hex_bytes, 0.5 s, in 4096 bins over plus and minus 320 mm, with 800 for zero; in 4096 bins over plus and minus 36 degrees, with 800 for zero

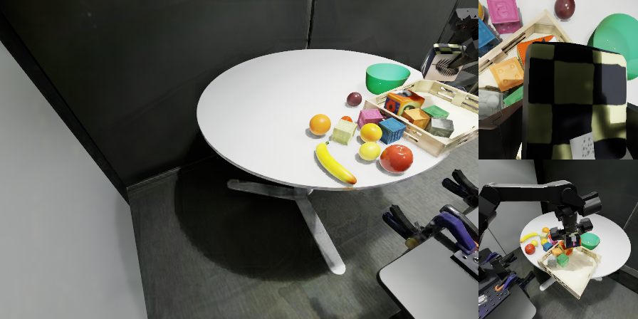R 576 323 678, -28 91 31, 29 -23 93, 67. Camera 527, -7 70 71, 99 10 0

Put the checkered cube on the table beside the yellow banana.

ADB61E8BF88C7EC7ABAE6
